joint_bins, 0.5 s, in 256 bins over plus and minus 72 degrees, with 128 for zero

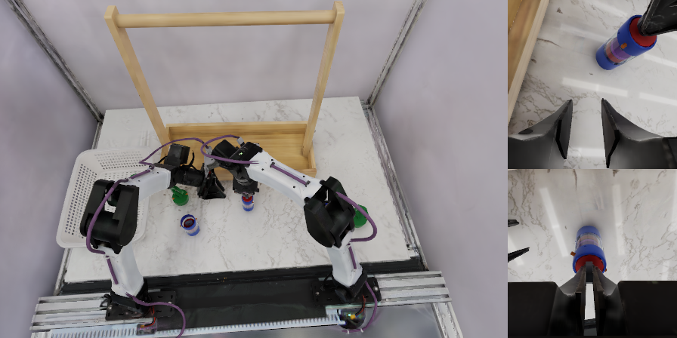R joints 44 117 102 -65 17 52, 307 -27 104, 30 -7 -95, -15 -99 3, 7. L joints -18 114 67 -15 58 37, 340 59 56, -2 -89 -46, -93 -15 33, 30. Camera -105 -36 965, 50 -2 -87, -6 -100 -1

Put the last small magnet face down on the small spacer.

128 128 128 128 128 128 0 128 128 128 128 128 128 91
